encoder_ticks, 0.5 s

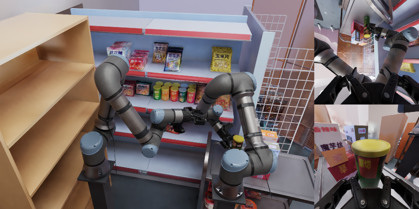R joints -70 -139 -99 -94 67 167, 414 -463 145, -64 -64 -43, -71 70 2, 68. L joints -2 -75 133 -221 -56 169, 261 -211 508, 53 -81 -26, 84 55 0, 88. Camera -843 -132 1272, 83 14 -54, 17 -99 0
1252,462,923,982,2816,3950,68,2022,1198,3562,-461,1414,3976,88

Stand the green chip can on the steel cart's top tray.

1251,453,925,991,2816,3951,28,2022,1198,3562,-461,1414,3976,87
